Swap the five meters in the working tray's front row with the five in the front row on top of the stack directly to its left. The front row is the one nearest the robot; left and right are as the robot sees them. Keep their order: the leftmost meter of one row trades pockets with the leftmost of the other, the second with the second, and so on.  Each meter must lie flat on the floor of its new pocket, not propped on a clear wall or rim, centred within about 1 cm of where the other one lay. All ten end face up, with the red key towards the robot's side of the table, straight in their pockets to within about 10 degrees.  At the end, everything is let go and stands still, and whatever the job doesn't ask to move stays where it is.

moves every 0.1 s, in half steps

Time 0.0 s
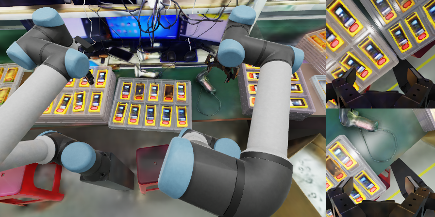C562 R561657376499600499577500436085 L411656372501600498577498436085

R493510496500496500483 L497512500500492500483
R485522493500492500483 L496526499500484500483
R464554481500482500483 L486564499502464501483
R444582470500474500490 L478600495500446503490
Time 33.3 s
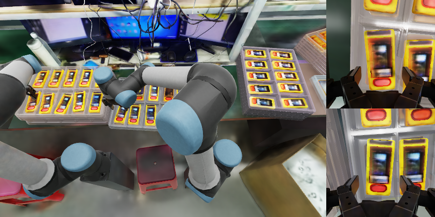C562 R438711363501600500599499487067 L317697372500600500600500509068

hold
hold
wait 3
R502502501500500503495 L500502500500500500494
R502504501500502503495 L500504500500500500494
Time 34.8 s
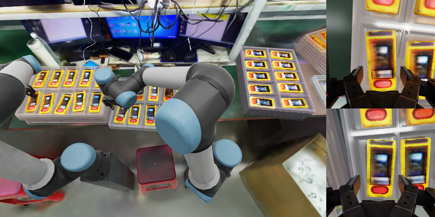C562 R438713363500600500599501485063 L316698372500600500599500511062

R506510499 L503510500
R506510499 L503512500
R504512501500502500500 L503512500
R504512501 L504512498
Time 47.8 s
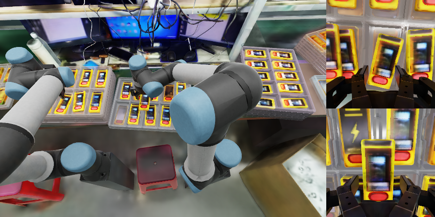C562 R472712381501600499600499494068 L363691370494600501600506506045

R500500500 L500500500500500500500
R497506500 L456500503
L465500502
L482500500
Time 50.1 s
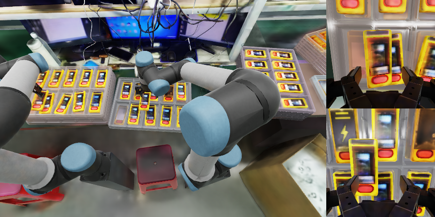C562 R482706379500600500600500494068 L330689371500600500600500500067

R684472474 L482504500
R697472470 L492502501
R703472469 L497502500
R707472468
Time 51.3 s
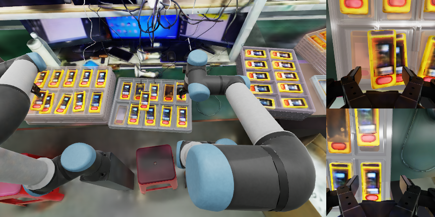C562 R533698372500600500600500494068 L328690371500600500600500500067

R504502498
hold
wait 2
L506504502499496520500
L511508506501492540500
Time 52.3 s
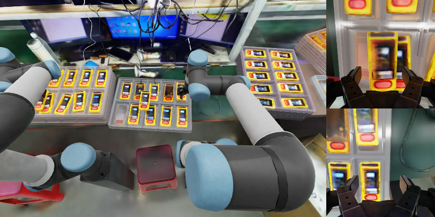C562 R533698372500600500600500494068 L330693372480598500598520503067

L502512501501498511500
L502506501
hold
hold
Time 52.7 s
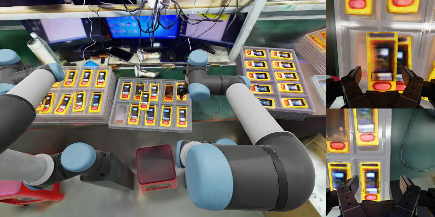C562 R533698372500600500600500494068 L330694372477597500597523504067

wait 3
L498502499
L498504499
L497506500
L497508500
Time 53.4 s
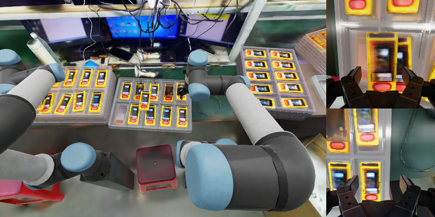C562 R533698372500600500600500494068 L330694373476597500597524504067

L498508499
L497510497
L497510497
L497512497
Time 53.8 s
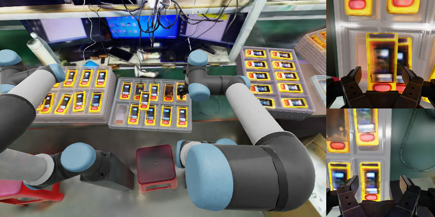C562 R533698372500600500600500494068 L330695373476597501597524504067

L497512497
L497512497
L497512497
L497512497
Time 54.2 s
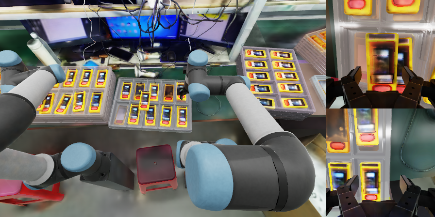C562 R533698372500600500600500494068 L330696373476597501597524504067

L497512497
L497512497
L495512496
L495514496
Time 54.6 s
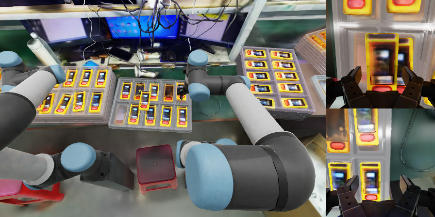C562 R533698372500600500600500494068 L330697373476597501597524504067

L495514496
L497514497
L497512497
L497512497
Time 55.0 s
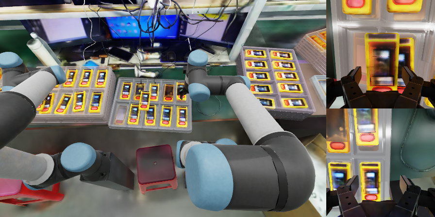C562 R533698372500600500600500494068 L329698373476597501597524504067

L497510497
L497510497
L497510497
L497512497
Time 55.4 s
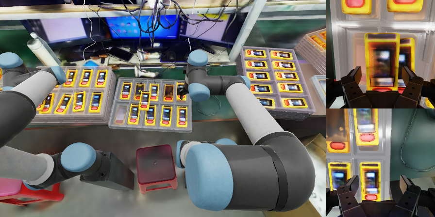C562 R533698372500600500600500494068 L329698373476597501597524504067

L497512497
L497512497
L497510497
L497508497
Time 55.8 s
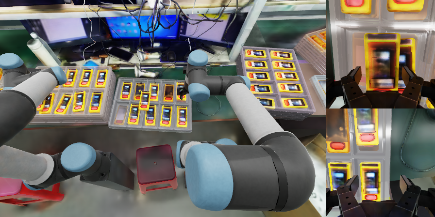C562 R533698372500600500600500494068 L329699373476597501597524504067

L498508496
L498506496
L498506496
L500504497
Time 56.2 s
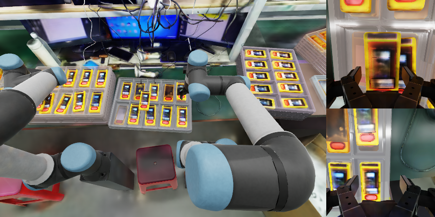C562 R533698372500600500600500494068 L329700372477597500597523504067

hold
hold
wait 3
L499498502500500500492
L499498502500500500492
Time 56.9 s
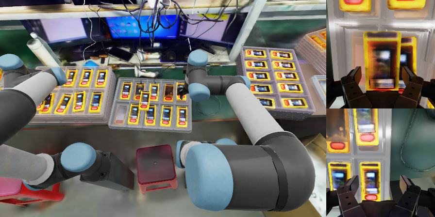C562 R533698372500600500600500494068 L329700372477597500597523504067

L499498502500500500487
L499498502500500500487
L500498503500500500485
L500496503500500500488
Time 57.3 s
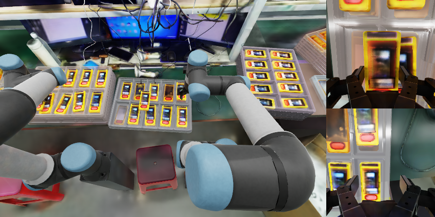C562 R533698372500600500600500494068 L329700372477597500597523504056

L500496503500500500491
L500498503500500500493
L499498502500500500493
L499498502500500500493
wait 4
L501496498500500500489
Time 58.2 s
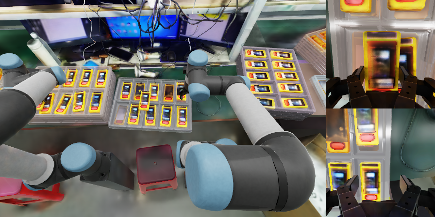C562 R533698372500600500600500494068 L329700372477597500597523504055

L501492498
L501478498
L500466500
L500452500
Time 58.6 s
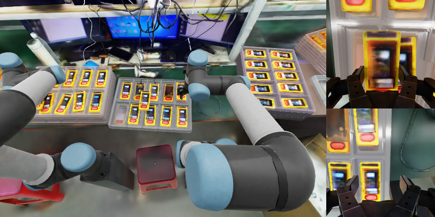C562 R533698372500600500600500494068 L329698372477597499597523504055

L500442500
L513452500
L527464499
L565476496
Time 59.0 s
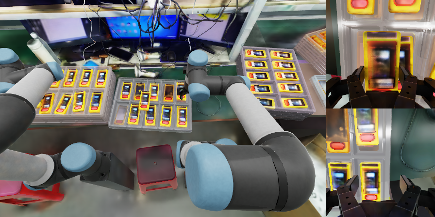C562 R533698372500600500600500494068 L330693372477597499597523504055

L600486494500502500490
L644492488500504500490
L679498483
L700500480500506497490
